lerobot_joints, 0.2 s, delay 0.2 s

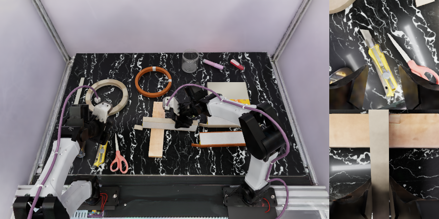R joints 32 106 66 -23 -36 -46, 300 -25 54, 2 70 -72, 100 -4 -1, 22. L joints -1 55 37 -38 13 22, 230 281 101, 55 -22 -80, -42 -91 -4, 53. Camera -174 7 949, 52 2 -85, 1 -100 -2
{"right_j1.pos": 31.5, "right_j2.pos": 105.6, "right_j3.pos": 65.6, "right_j4.pos": -22.5, "right_j5.pos": -35.9, "right_j6.pos": -46.5, "right_grip.pos": 25, "left_j1.pos": -0.7, "left_j2.pos": 54.8, "left_j3.pos": 36.9, "left_j4.pos": -37.6, "left_j5.pos": 12.9, "left_j6.pos": 21.6, "left_grip.pos": 61}

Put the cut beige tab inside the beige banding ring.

{"right_j1.pos": 31.5, "right_j2.pos": 105.6, "right_j3.pos": 65.6, "right_j4.pos": -22.5, "right_j5.pos": -35.9, "right_j6.pos": -46.5, "right_grip.pos": 0, "left_j1.pos": -2.4, "left_j2.pos": 68.0, "left_j3.pos": 47.0, "left_j4.pos": -44.2, "left_j5.pos": 25.6, "left_j6.pos": 41.7, "left_grip.pos": 52}
